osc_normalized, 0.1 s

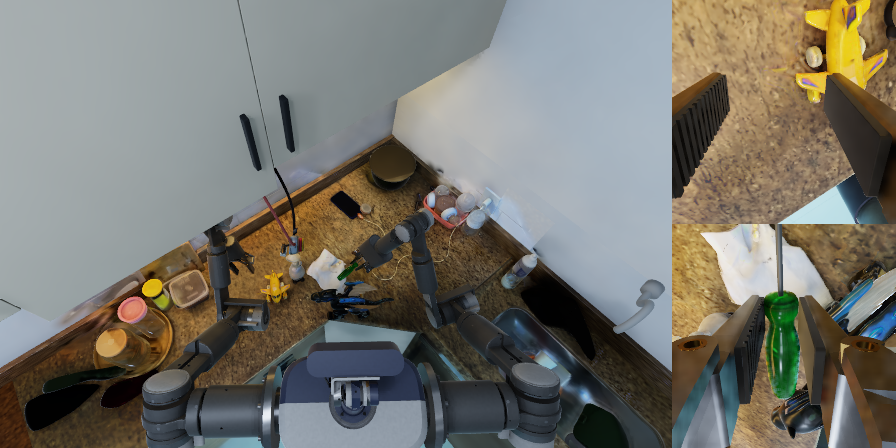R 473 -44 210, 16 33 -93, -72 -60 -35, 19. L 486 354 144, -8 -19 -98, 1 -98 19, 52. Camera -87 35 1383, 53 -1 -85, -2 -100 0

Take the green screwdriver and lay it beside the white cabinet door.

[0.006, 0.159, -0.014, 0.024, -0.033, -0.065, 1.00, 0.000, -0.043, 0.024, -0.076, -0.029, -0.159, -0.43]
